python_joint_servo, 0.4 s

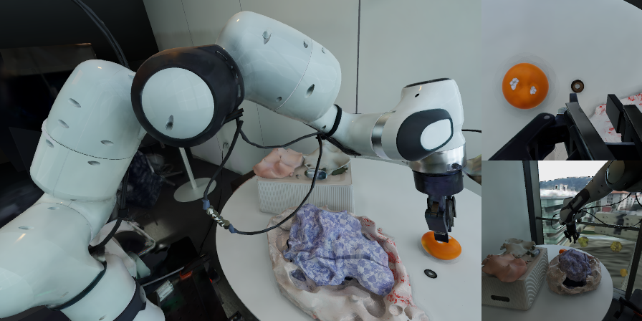R joints -22 44 5 -81 -17 131 -112, 709 -273 149, 5 -20 -98, -97 -24 0, 35. Camera 193 -401 567, 36 85 -39, 87 -46 -20
arm.servo_j([-0.389, 0.773, 0.085, -1.408, -0.305, 2.281, -1.956])
arm.gripper.move(0.035)

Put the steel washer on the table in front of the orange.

arm.servo_j([-0.389, 0.780, 0.086, -1.392, -0.306, 2.270, -1.955])
